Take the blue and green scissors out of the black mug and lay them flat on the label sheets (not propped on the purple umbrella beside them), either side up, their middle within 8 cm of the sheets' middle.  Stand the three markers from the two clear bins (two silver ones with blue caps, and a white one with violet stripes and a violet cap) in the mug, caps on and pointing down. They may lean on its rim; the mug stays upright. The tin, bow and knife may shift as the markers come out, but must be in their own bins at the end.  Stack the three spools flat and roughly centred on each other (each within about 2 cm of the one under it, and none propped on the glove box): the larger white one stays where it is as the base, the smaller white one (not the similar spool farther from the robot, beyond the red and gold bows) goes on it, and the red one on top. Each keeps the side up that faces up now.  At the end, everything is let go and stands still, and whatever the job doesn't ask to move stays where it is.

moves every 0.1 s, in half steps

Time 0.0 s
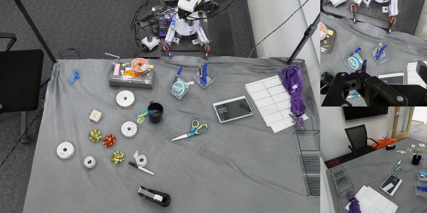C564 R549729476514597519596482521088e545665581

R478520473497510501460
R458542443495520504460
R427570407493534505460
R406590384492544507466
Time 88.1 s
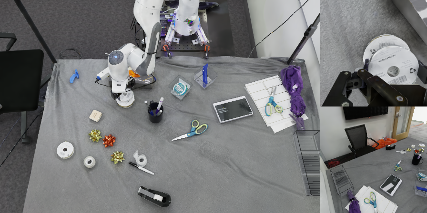C564 R461832433501600501575499566082e516688499

R491544495
R494526490
R495510488
R497500489
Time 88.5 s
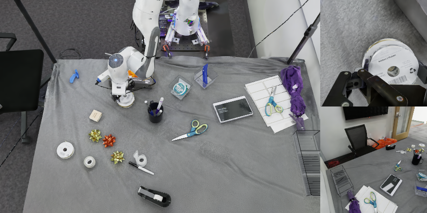C564 R460836433501600502575498566082e515691497

R498498490496500503514
R501498494497500501506
R502500496498500499506
hold
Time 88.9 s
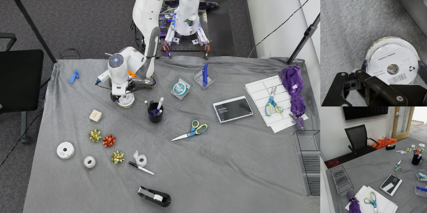C564 R460836432500600500575500566088e515691497

hold
hold
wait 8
R510478490
R521458477
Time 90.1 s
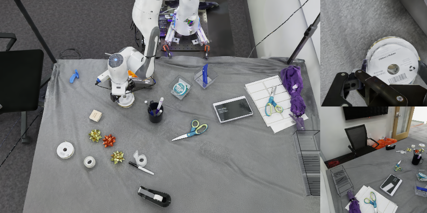C564 R460836431500600500575500566088e515690498

R524406477
R525356484
R525352547
R523366610504506502500
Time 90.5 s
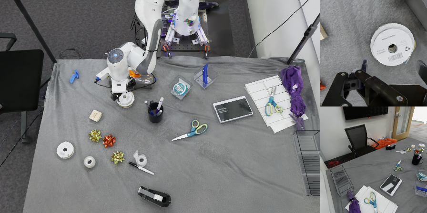C564 R462821428501600498574501567088e519683503

R525412674506506501500
R532454715506504501500
R537478727506502501500
R537486724
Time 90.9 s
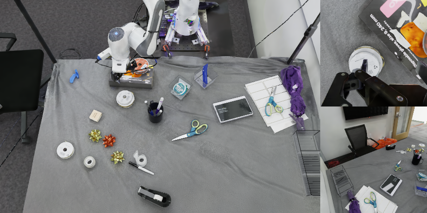C564 R464814454501600500577499564088e524672517

R537486706
R536482687
R532480656
R529480631
